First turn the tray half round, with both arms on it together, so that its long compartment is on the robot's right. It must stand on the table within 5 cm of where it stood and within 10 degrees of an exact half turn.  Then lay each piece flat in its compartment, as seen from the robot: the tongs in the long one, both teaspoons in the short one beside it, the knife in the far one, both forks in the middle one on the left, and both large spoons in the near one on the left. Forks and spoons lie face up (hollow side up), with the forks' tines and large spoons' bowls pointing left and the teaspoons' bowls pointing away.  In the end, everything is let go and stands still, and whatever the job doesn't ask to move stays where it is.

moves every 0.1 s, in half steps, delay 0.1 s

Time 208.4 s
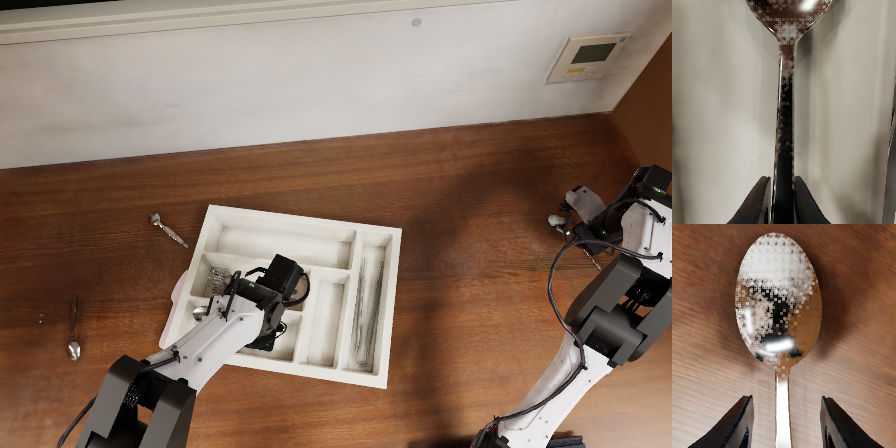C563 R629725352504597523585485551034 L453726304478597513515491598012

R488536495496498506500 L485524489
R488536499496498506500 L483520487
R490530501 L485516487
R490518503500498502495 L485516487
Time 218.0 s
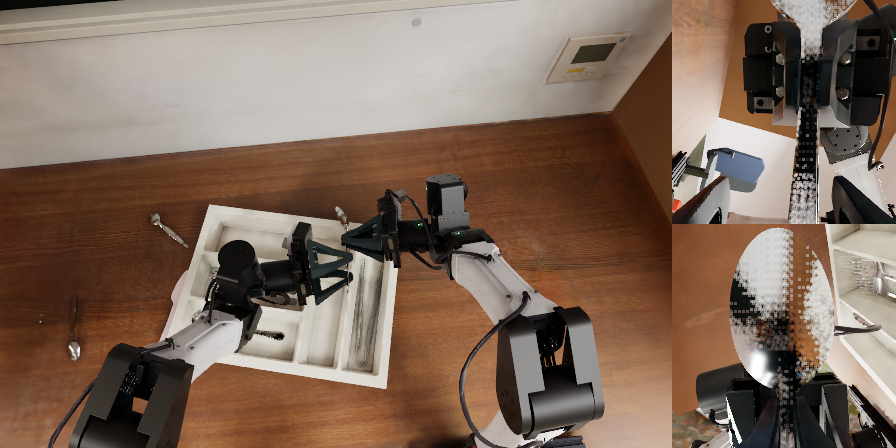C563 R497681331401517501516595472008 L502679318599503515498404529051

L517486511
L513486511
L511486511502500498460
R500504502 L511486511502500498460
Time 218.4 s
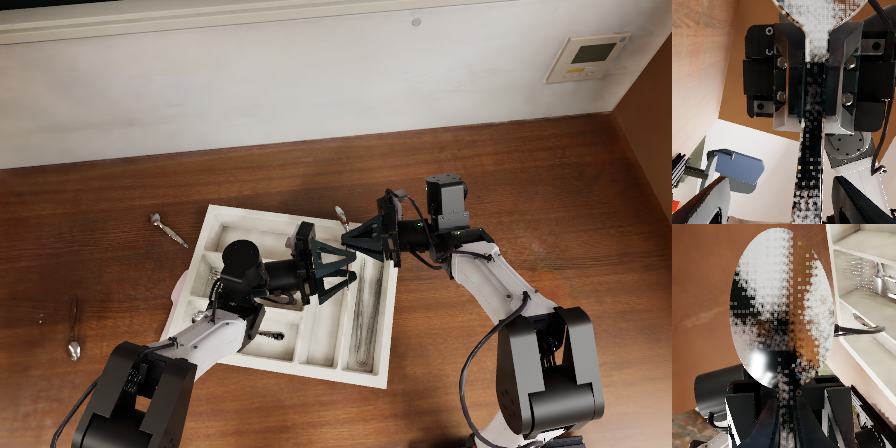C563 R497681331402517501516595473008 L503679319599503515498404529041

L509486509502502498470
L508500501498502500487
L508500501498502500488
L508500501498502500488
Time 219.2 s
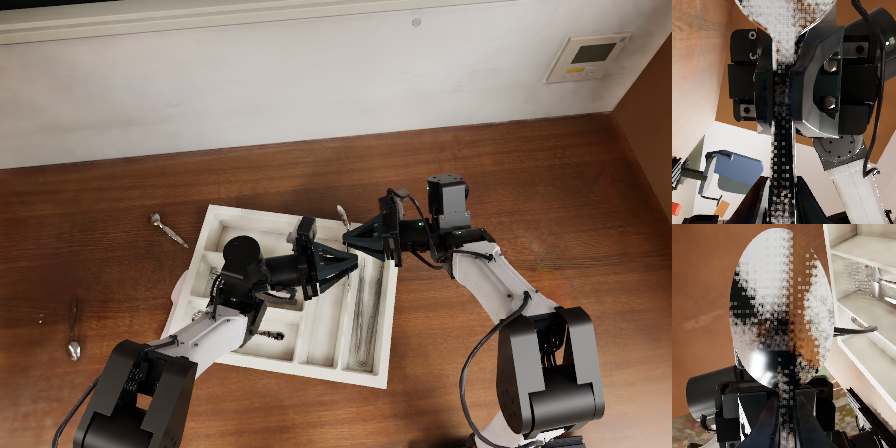C563 R497681331402518502517595473008 L503677320599502515497404528013

R496500496 L504500498
R496500496 L504500498
R496500498 L504500498
R496500496 L504500498
R496500496 L504500498
R496502496 L504502498
R496502496 L504502498
R496502496 L504502496
R496502496 L504502496
R496502496 L502502498
R496502496500498500520 L502502498
R496502496500498500520 L504502496
R498502498500500500514
R507504509 L488492503
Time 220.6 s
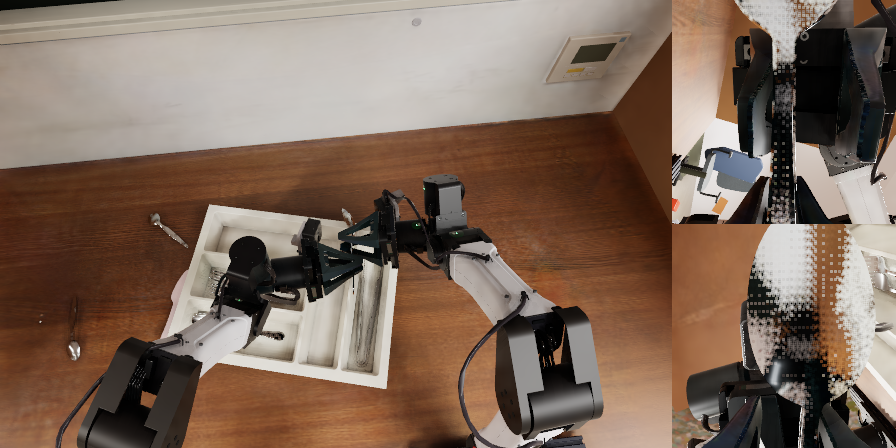C563 R496681330401517500516595473027 L505678320599502514498405530013

R509506509 L488492503
R510506507 L488494501
R530502506 L480494499
R548498503 L470494494
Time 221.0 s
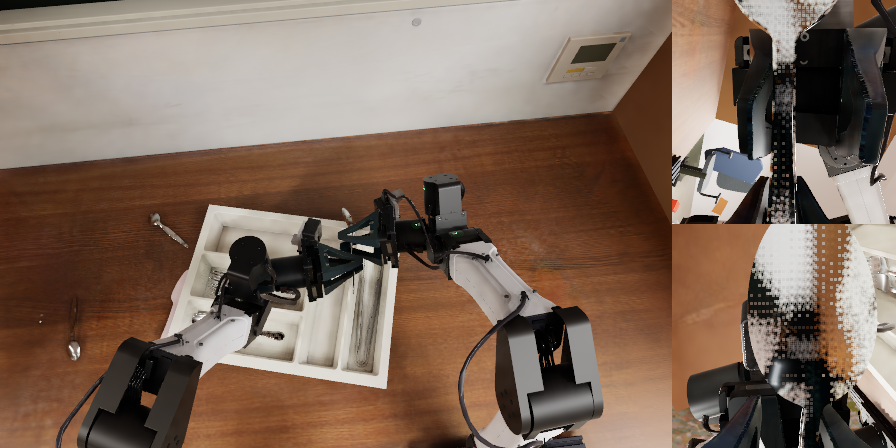C563 R496681330401517500516594472027 L505678320599502514498404530013

R544492507506502498500 L449504484498496506490
R525486512520500501500 L436514474493492514490
R507492509518498501500 L434512465493488522490
R506500504510500501500 L440502466498486528490
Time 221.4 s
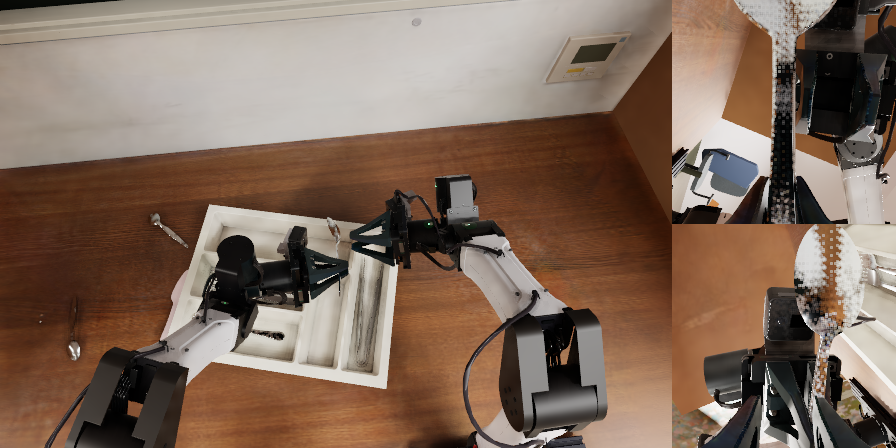C563 R501680330402518500517594470027 L498683319598510517502409542013

R506500504506500500500 L446500468502484530490
R506502504 L447504478504482534490
R506502504 L449512484502480536490
R504502504 L450510493501480538490
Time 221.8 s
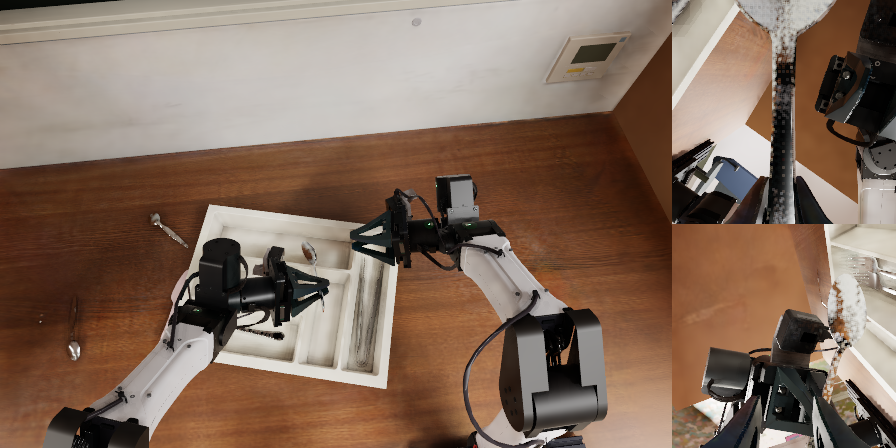C563 R501680330402518500517595473027 L490687311593530520514419557013

L452502501503478538490
L451496507503478538490
L451494507501478540490
L452498505497478540490
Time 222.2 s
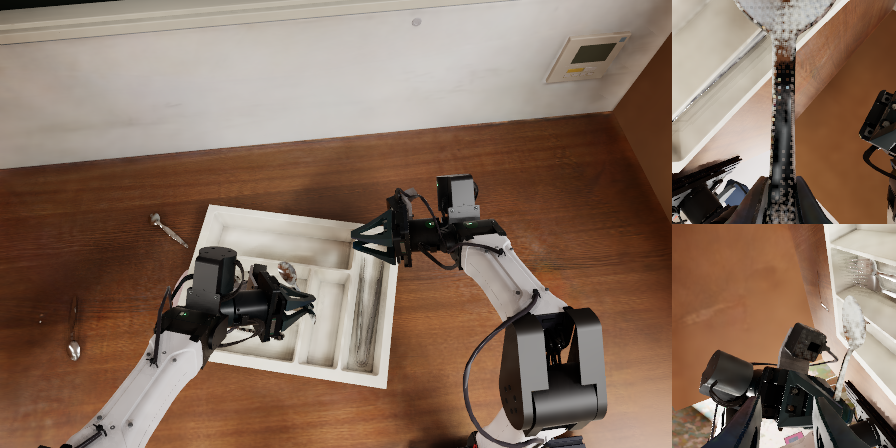C563 R501680330402518501517595473027 L483692306583552522524431569013

L451500507497478540490
L452502505495478540490
L452504503491478541490
L454504501489478541490
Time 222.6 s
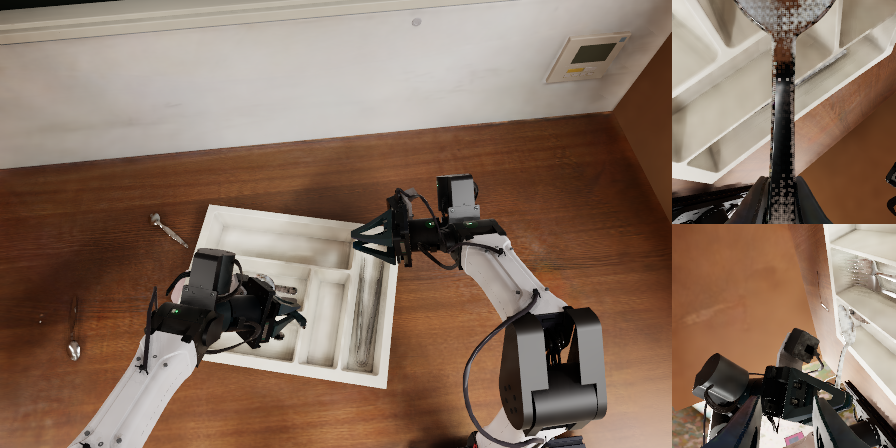C563 R501680330402518501517595473027 L475696304567570523530446579013

L456504499489478539490
L456508497487476539490
L452514495483476541490
L452518497483474541490
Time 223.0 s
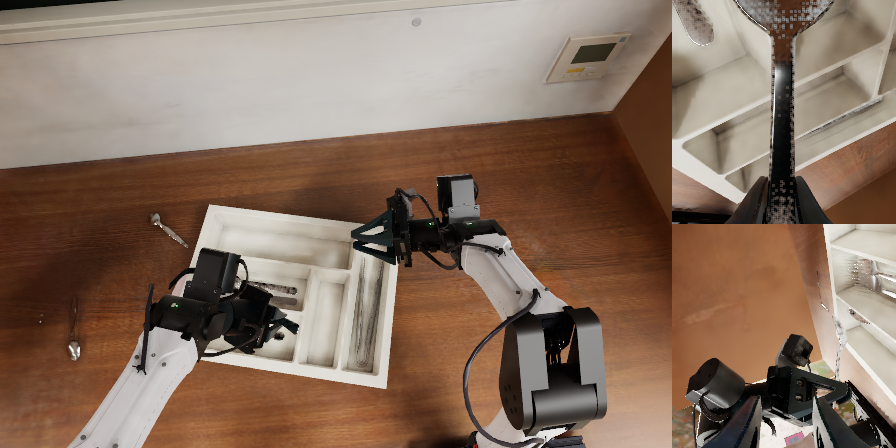C563 R501680330402518501517595473027 L469699300549585519532463587013

L450524497481474541490
L450530493479474543490
L450530493479476541490
L454526497483478537490
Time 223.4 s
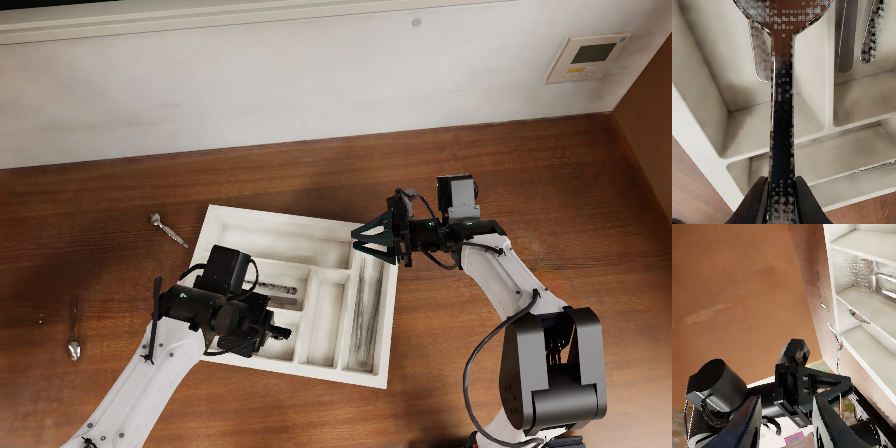C563 R501680330402518501517595473027 L463703297530595510528481594013

L460520497488480531490
L468518500492484528490
L474516500494486524490
L478514502495490520490
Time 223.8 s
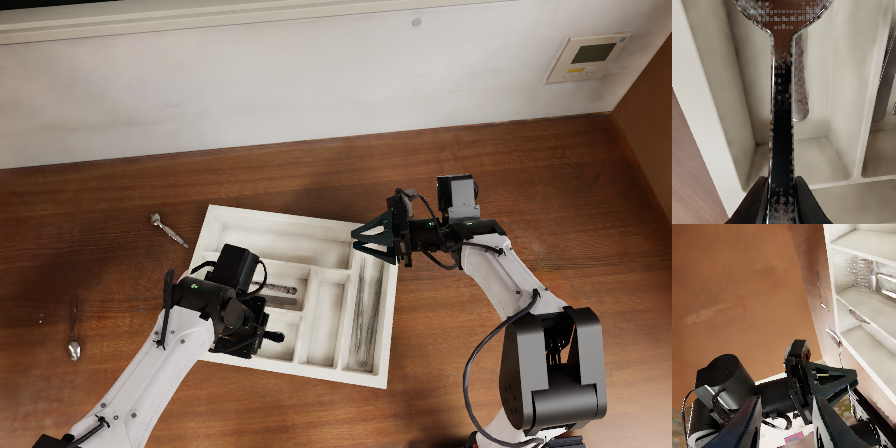C563 R501680330402518501517595473027 L458707295516599503521493597013

L480512501495490518490
L482512501495492516490
L484510501495492516490
L484510501495494516490
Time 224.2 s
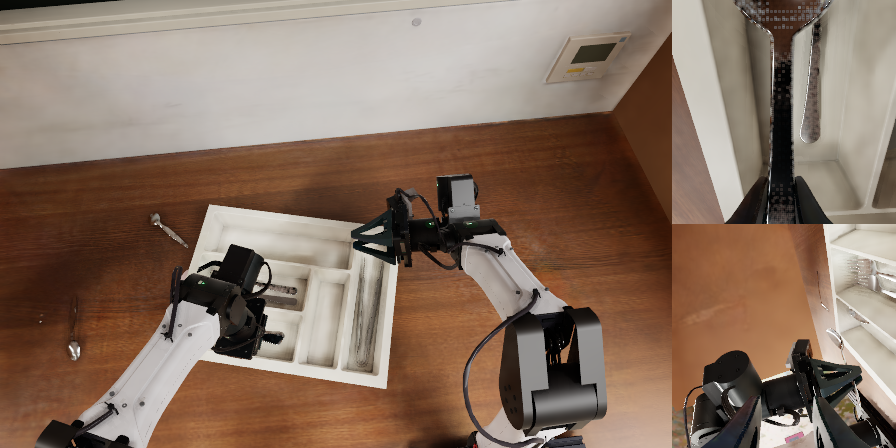C563 R501680330402518501517595473027 L455710294509600499517499598013

L488506503497496512490
L490502503499496508490
L492498503502498506490
L494496504502498506490
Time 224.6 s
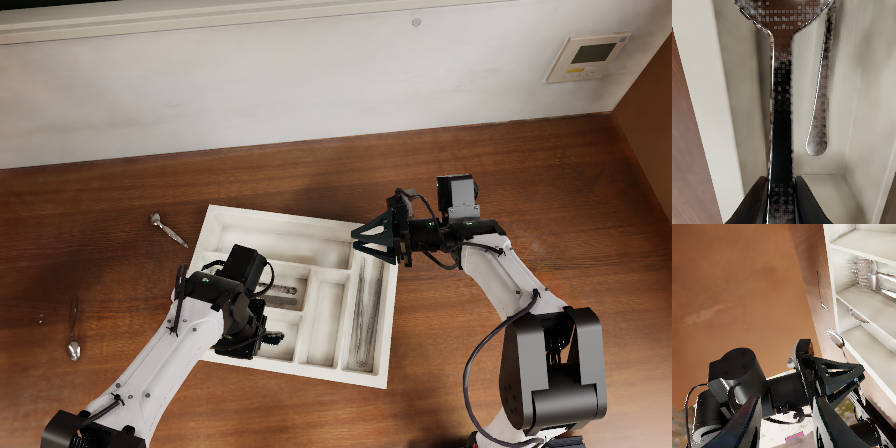C563 R501680330402518501517595473027 L455711294506600497516502599013

L494498504502498506490
L494498504502498506490
L496498504
L498498504
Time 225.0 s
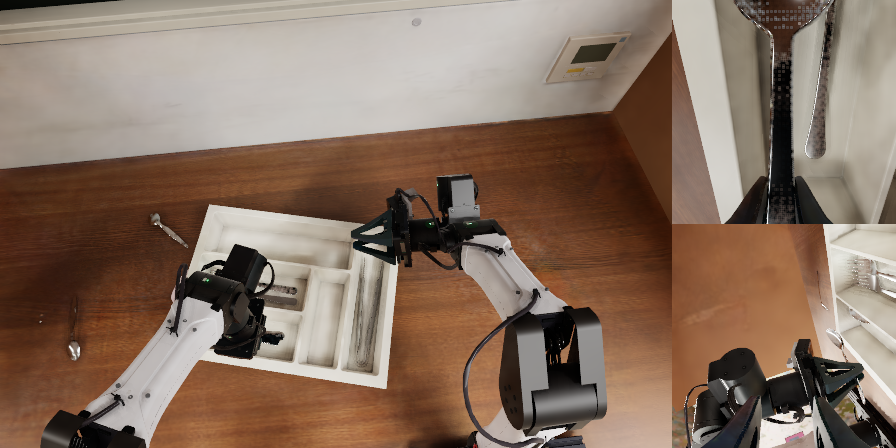C563 R501680330402518501517595473027 L454711294504600498515502599013

L498498502
hold
hold
hold
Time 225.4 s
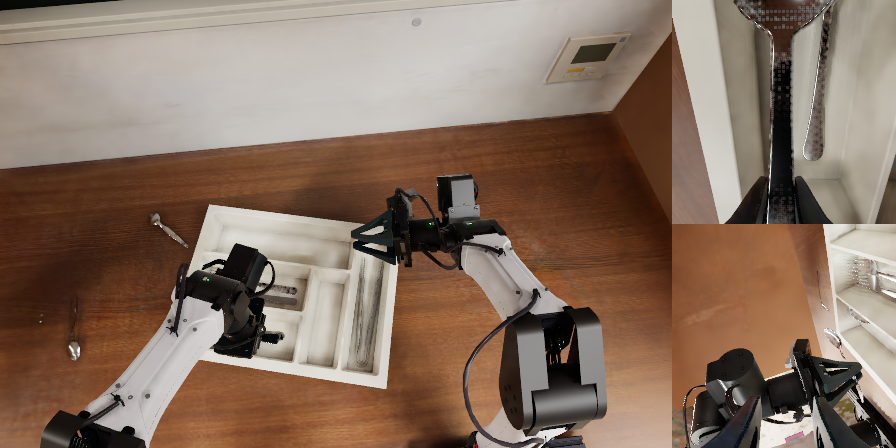C563 R501680330402518501517595473027 L454711295503600498515501599013

hold
L500524496
L498546494
L499572488
L496590478492502501490
L494586476492502501490
L494574476492502501490
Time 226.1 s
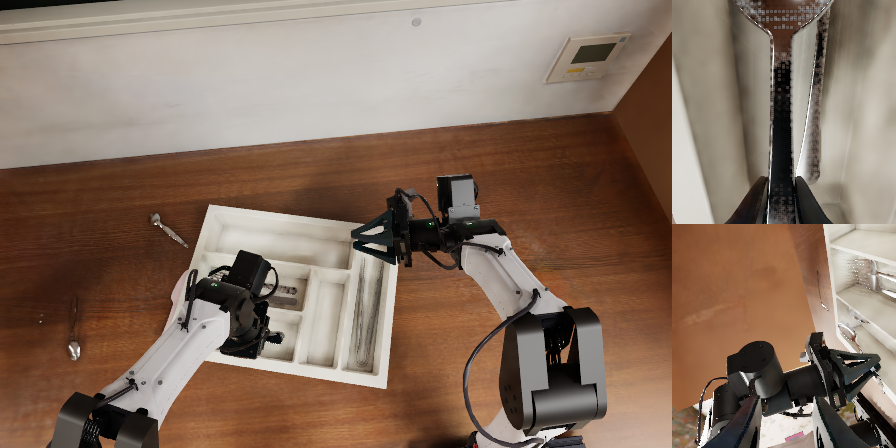C563 R501680330402518501517595473027 L454720296504600500515499599013

L495556482494500502490
L497544486494500502490
L497530486
L495522482
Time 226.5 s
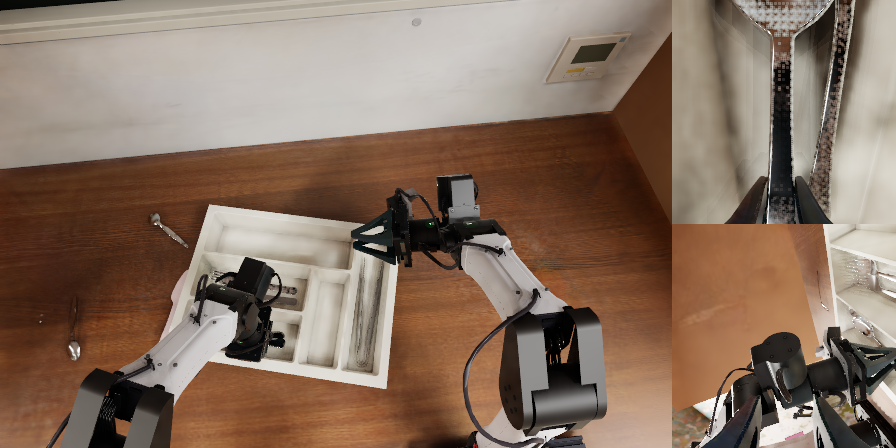C563 R501680330402518501517595473027 L454727296503600499515501599013

L495516482
L495516482
L495516482496502502514
L495516482496502502512
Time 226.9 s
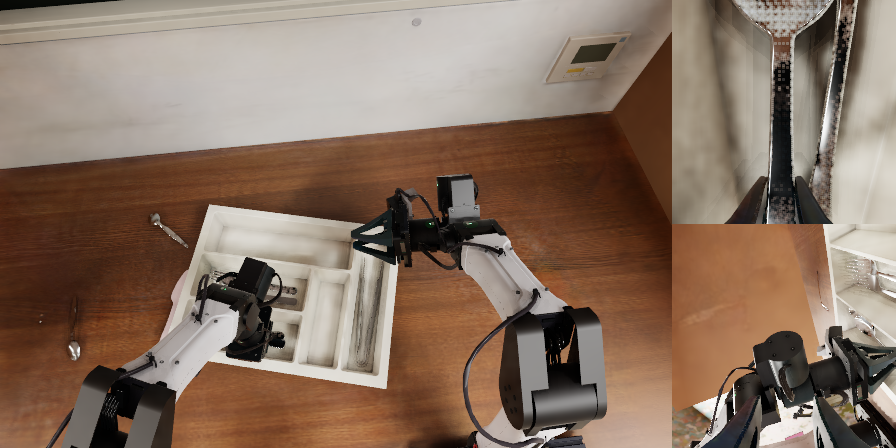C563 R501680330402518501517595473027 L454728296503600498515501599014

L497510486498502500509
L499506492
L498502496
hold
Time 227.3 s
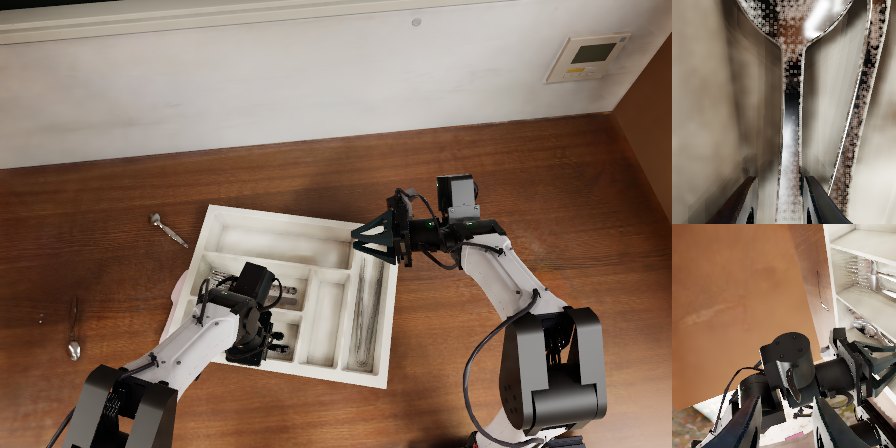C563 R501680330402518501517595473027 L454730294503600498515502599024

L502484504
L505468514
L505430518
L505400520
L506386526510504497500
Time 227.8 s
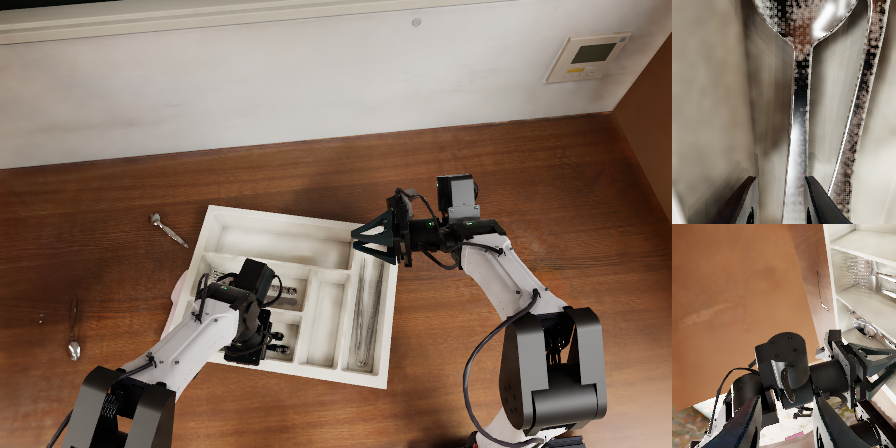C563 R501680330402518501517595473027 L453725293501600493515507599024

L508382535518508497500
L503388540520510497500
L497392540518514499500
L480408553518516499500
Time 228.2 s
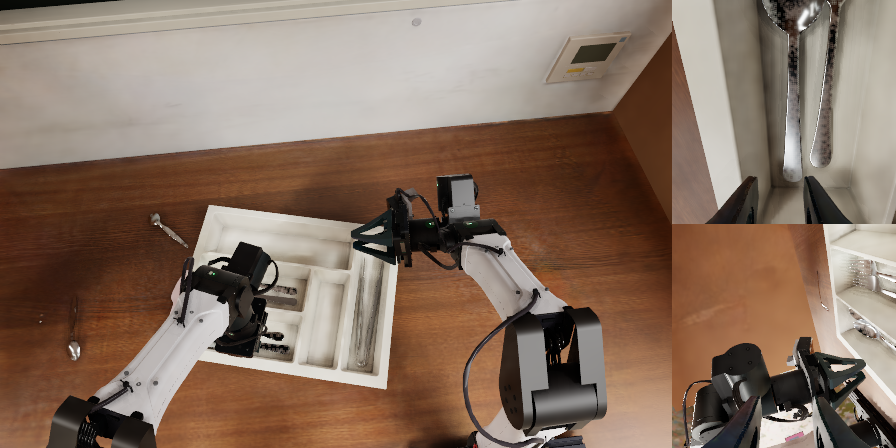C563 R501680330402518501517595473027 L453711294501600494517506598024

L463420566520516499500
L447440573518518501500
L439456576516520503500
L437476576512522505514
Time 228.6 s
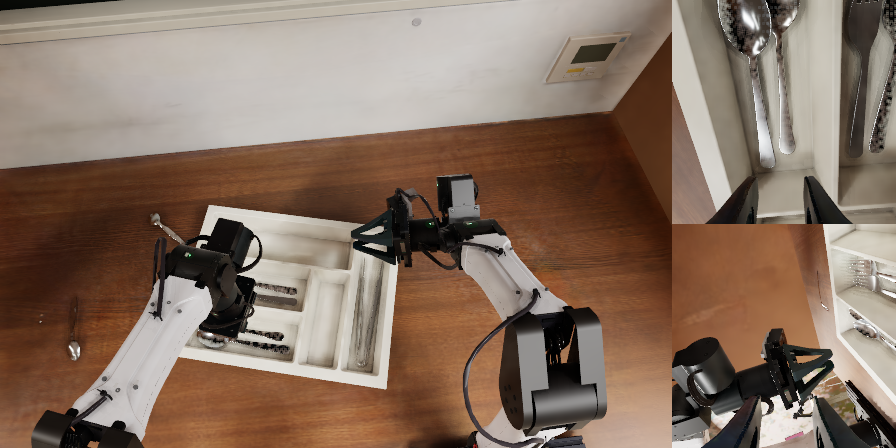C563 R501680330402518501517595473027 L448700303501600501524499597024

L437486574510522507514
L437488574510524507507
L437488576512524507500
L435488578512524505500
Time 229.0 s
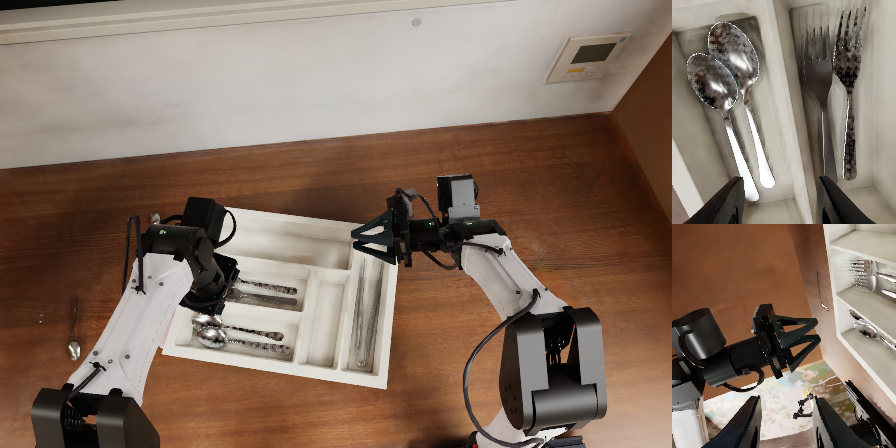C563 R501680330402518501517595473027 L439700312499600503532497595037

L434490580514524505500
L434490582514524505500
L434492580514524507500
L434494582516524507500
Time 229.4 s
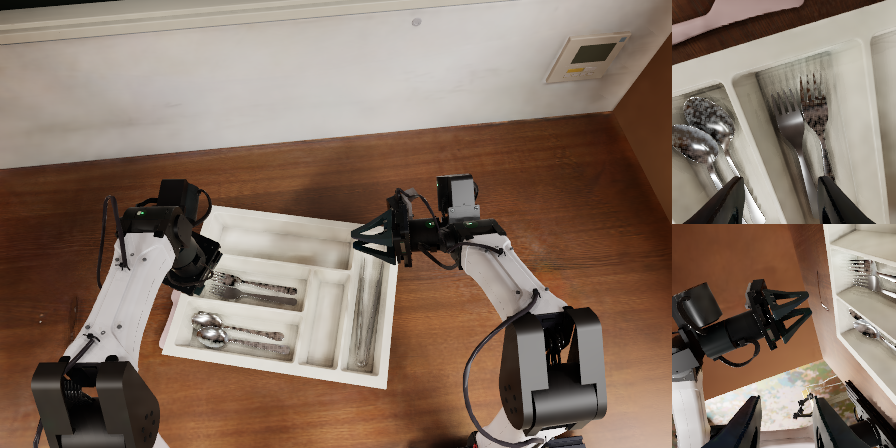C563 R501680330402518501517595473027 L429701323498600507541495591037

L432494580514522507500
L430494579514522507500
L430496579514522507500
L431498577514522507500
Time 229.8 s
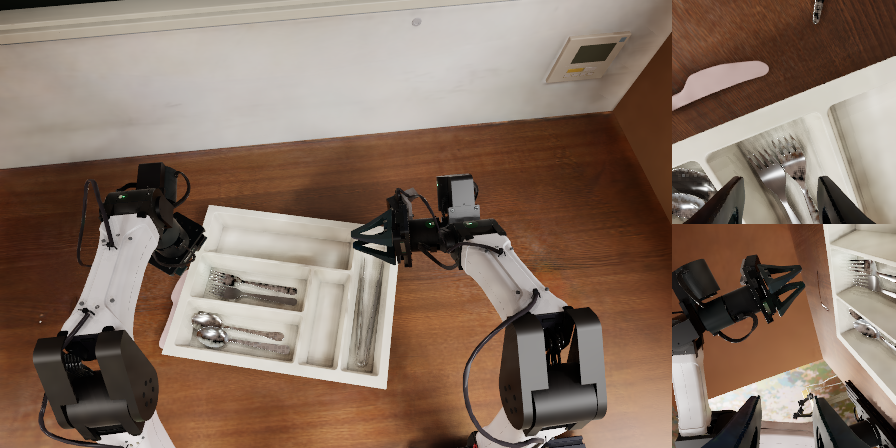C563 R501680330402518501517595473027 L420703334497599511550492586037

L433498578514522505500
L433500578514520505500
L435502578512520505500
L456498555510516503500
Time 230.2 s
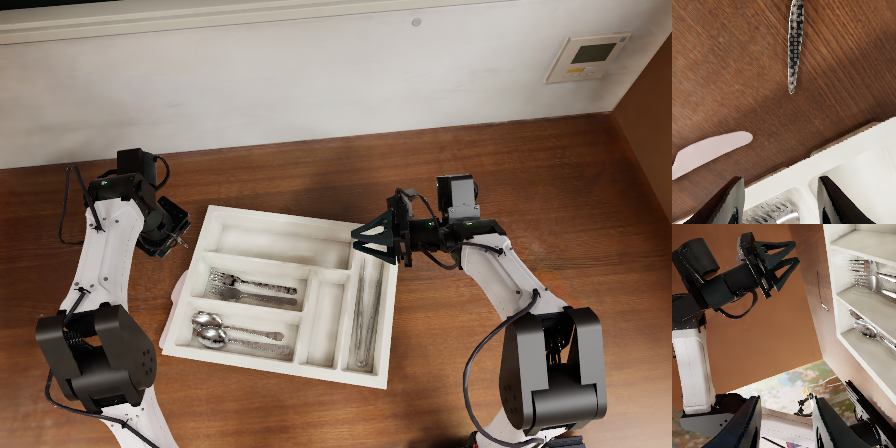C563 R501680330402518501517595473027 L409705345495599516557490581037

L461500545508514501500
L463498544508514499500
L459500547508512499500
L470502532506508498500
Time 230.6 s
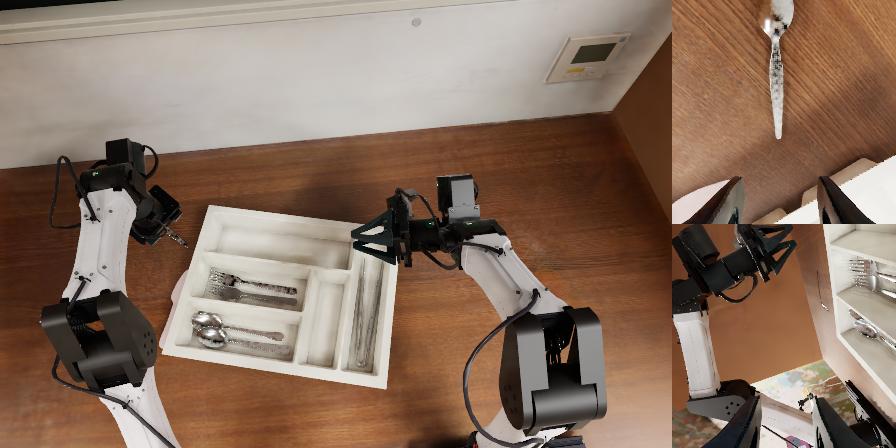C563 R501680330402518501517595473027 L403707352494598519563488577037

L476504526506508498500
L480500525506506498500
L478500527506506498500
L476504522506504498500
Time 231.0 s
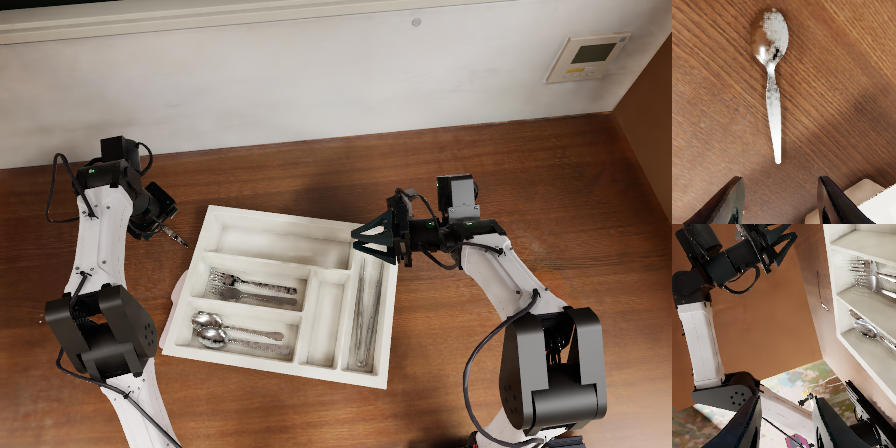C563 R501680330402518501517595473027 L400709355494598520565488575037

L479504519506504498500
L479502521506504498500
L478500525508504499500
L480500525508504499500
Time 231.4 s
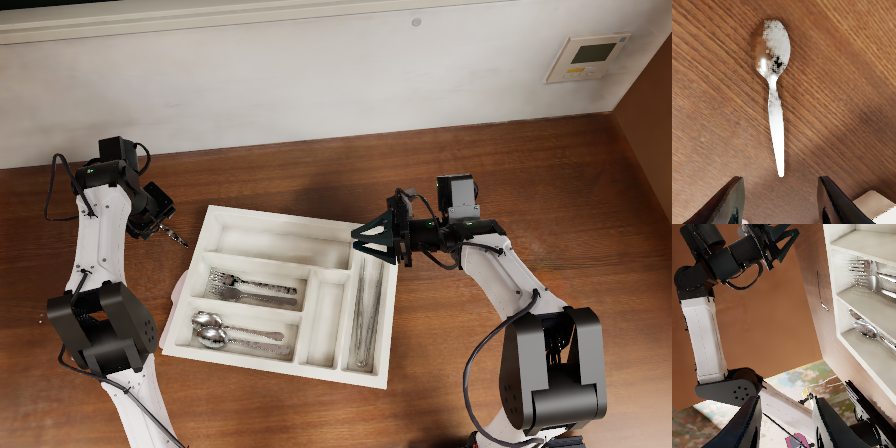C563 R501680330402518501517595473027 L399711356495598520566489574037

L483498519506502498500
L487492517506502498500
L489490515506502498500
L489490511506502498500
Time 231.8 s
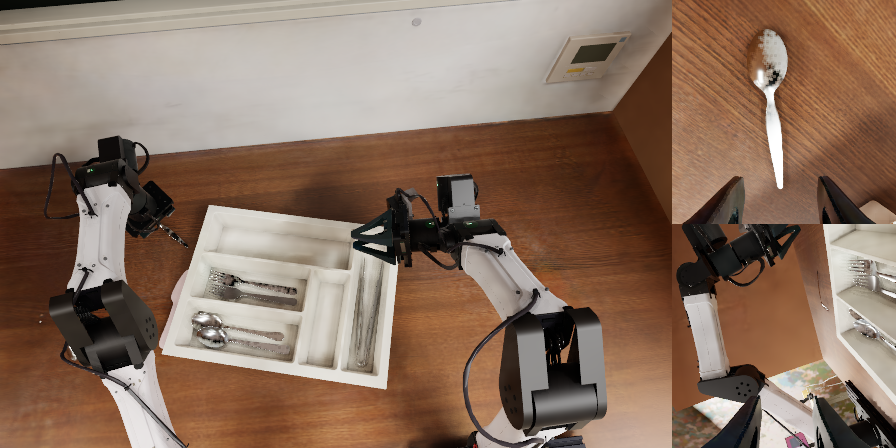C563 R501680330402518501517595473027 L398712358495598520567488573037

L489492509
L491494507
L494496506
hold
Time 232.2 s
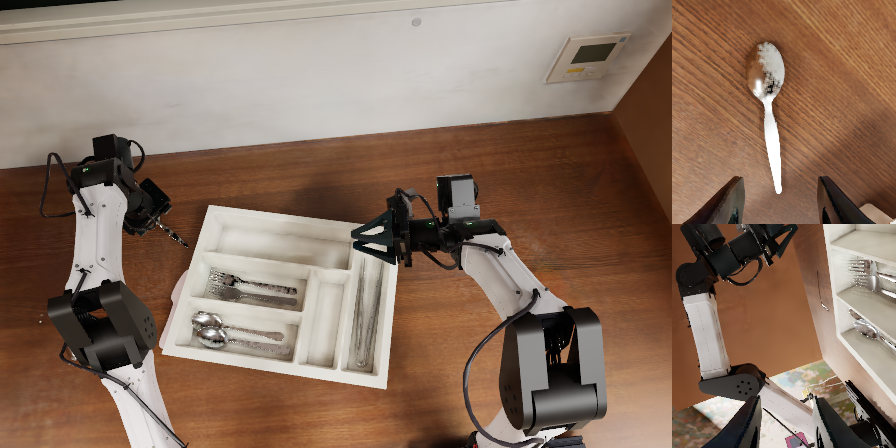C563 R501680330402518501517595473027 L396711359495597523567486573037

hold
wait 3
L498522498498494500500
L494544496498490500500
L494570496496488500500
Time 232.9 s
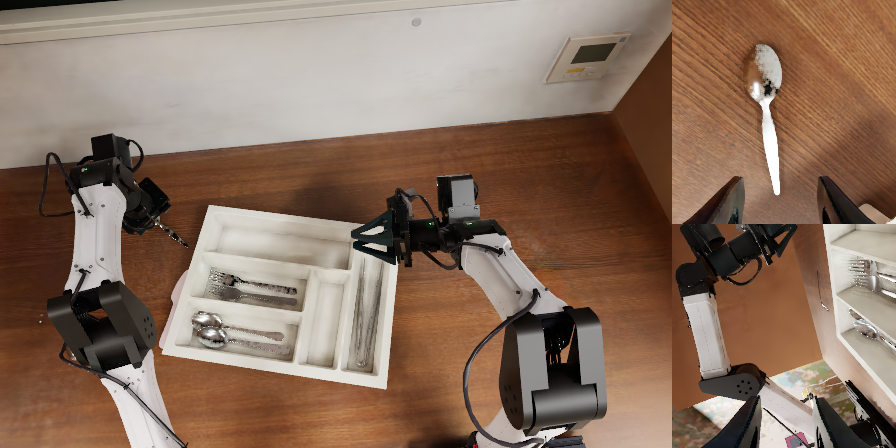C563 R501680330402518501517595473027 L396712360495597524568485572037

L497580488490488497500
L495570490492488497500
L495564490492490497500
L495556490492490499500
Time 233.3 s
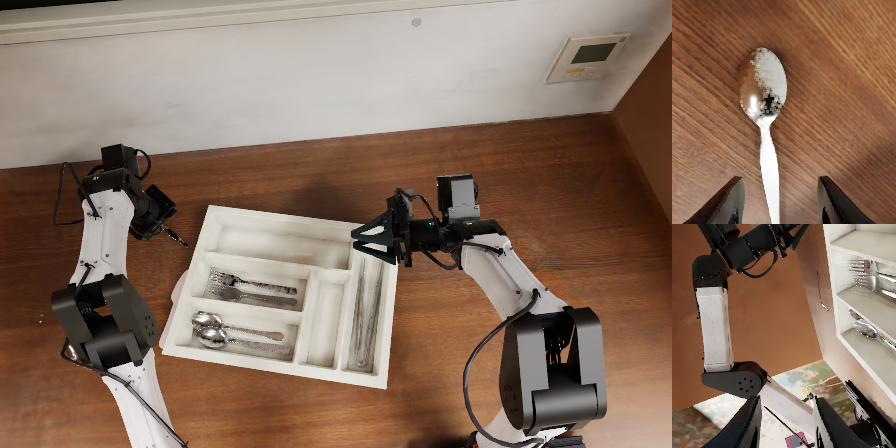C563 R501680330402518501517595473027 L396721361496597523566485574037

L497548490492492499500
L499540490494492500500
L499536492496494500500
L499534490496494500500
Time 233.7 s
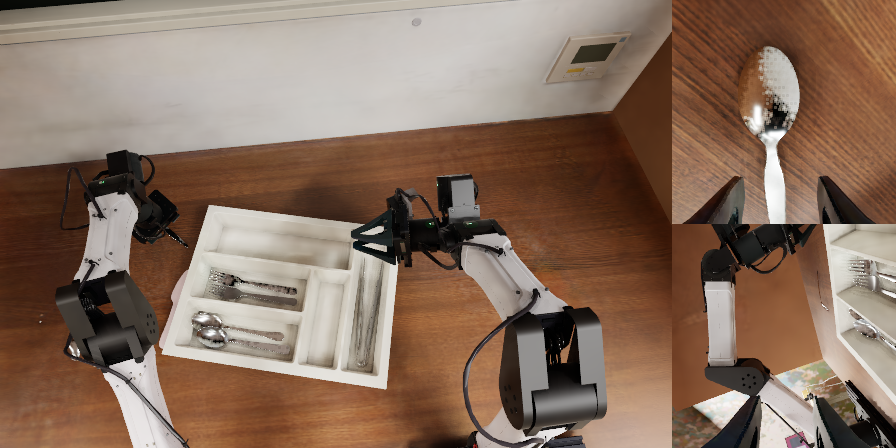C563 R501680330402518501517595473027 L395726361496597522564486575037

L499534488494494500500
L499536490492494499500
L496536494494494500500
L496526498496494502500
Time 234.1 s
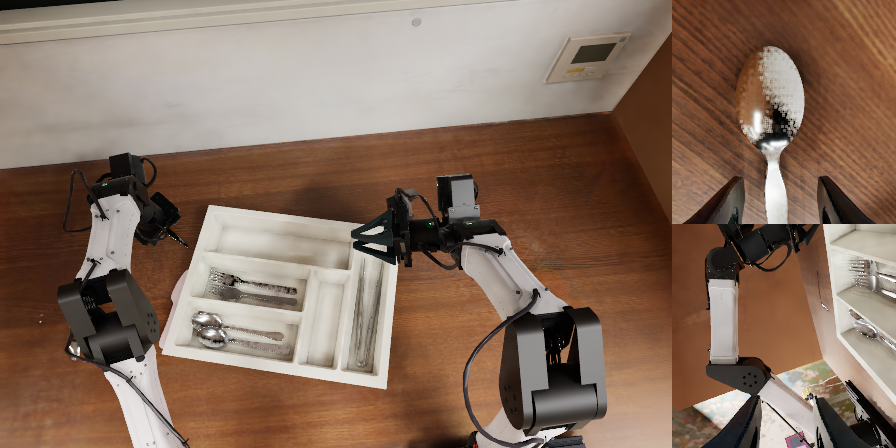C563 R501680330402518501517595473027 L395729361496598521564486575037

L496520498496494502495
L496520498496494502495
L496520496496494502494
L498518494496494500494
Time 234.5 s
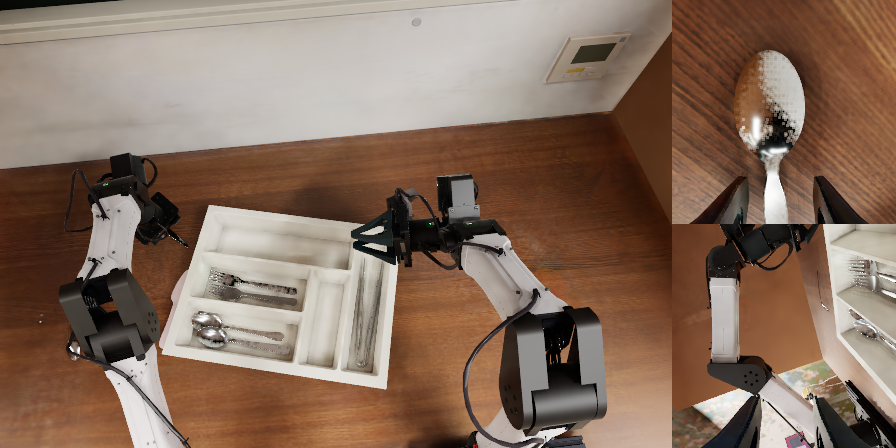C563 R501680330402518501517595473027 L395729361496598521564486576033

L498518494496496500494
L498518494496496500494
L500518494496498500494
L502516494496498500494
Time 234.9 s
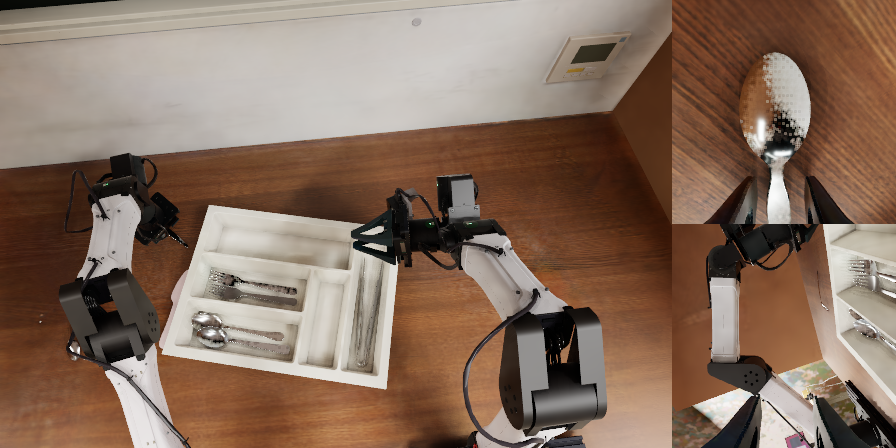C563 R501680330402518501517595473027 L395730361495598521563487577024

L502516496498500500494
L504516496498500498494
L504516494496500498494
L506516494496500498494
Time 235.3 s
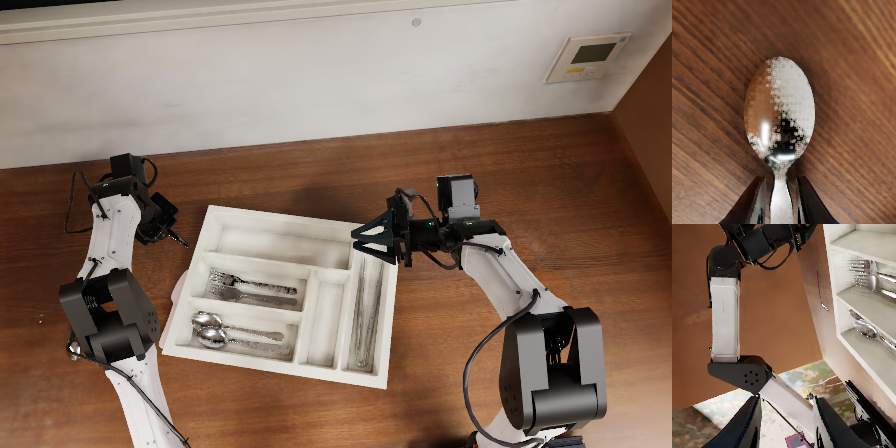C563 R501680330402518501517595473027 L394730361494598521562487577015

L506514494498502498495
L506514494498502498495
L506514494496502498495
L507514492496502498495
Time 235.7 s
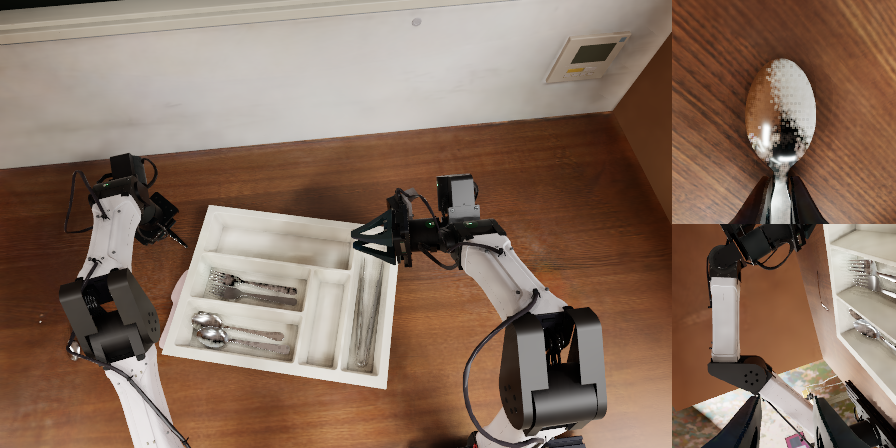C563 R501680330402518501517595473027 L394730362493598521562487577011

L507514492496502498495
L507514492496502498507
L507514492
L507514492
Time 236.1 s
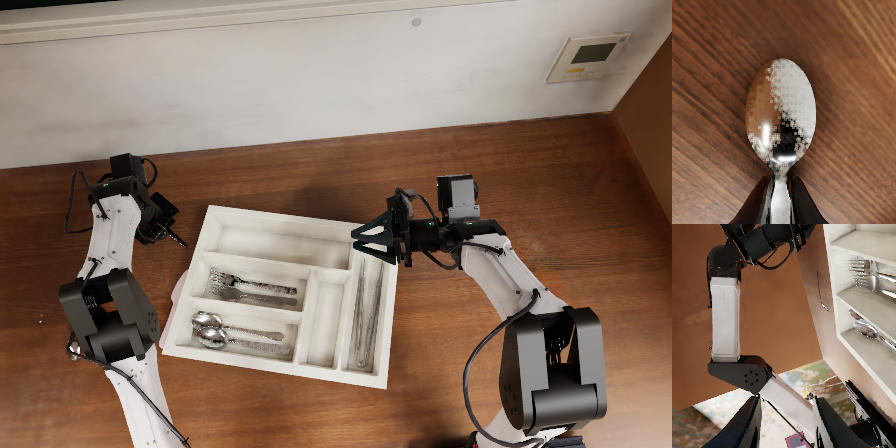C563 R501680330402518501517595473027 L394730362493597521562487577011

L507514492
L505514492
L505514492
L507514492
L507514492
L507514492
L505514492
L505514492
L507514492
L507514492
L507514492
L504494498496500498490
R500500498 L502476506
L500444506502500498491
